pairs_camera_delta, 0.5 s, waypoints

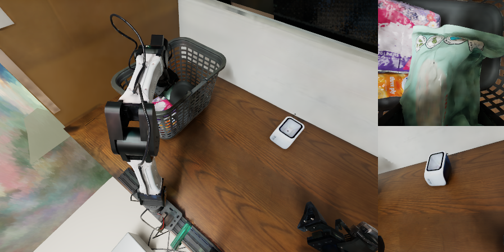R 375 247 501, 29 -58 76, 86 51 7, 97. L -93 -152 742, 5 18 98, 67 -74 10, 58. Camera 755, 0 -56 -83

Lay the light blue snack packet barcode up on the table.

R: position x=-16 y=-40 z=-7 rotation rx=+1.5 ry=-14.7 rz=+3.9 | L: position x=+49 y=-29 z=-92 rotation rx=+9.5 ry=+17.4 rz=-0.7 grip=-5
